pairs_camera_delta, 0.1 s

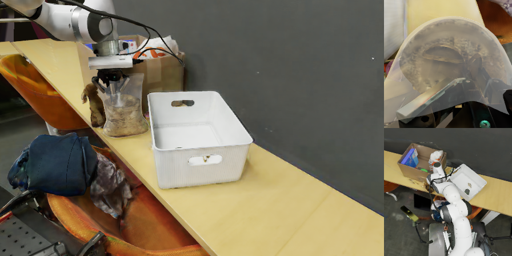R -294 -112 894, -4 84 54, -95 13 -27, 15. Camera 549, 5 -84 -54

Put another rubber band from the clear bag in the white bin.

position x=+9 y=-35 z=-12 rotation rx=-0.2 ry=+0.0 rz=+0.2 grip=-15
